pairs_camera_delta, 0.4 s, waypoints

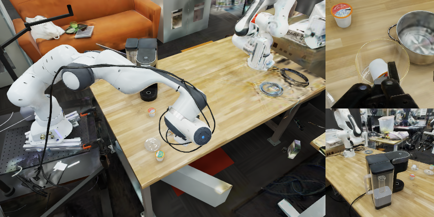R 93 50 1097, -14 -13 98, 97 -20 11, 40. Camera 1029, -1 -70 -72

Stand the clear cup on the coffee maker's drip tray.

position x=+24 y=+48 z=+31 rotation rx=+2.0 ry=-0.8 rz=+4.7 grip=+1
